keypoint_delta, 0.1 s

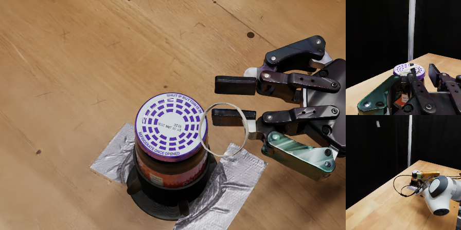R 47 418 226, -100 0 6, 6 -1 100, 28. Camera 572, 0 89 45, 100 0 0

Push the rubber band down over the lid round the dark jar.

R500498506499501494499501503
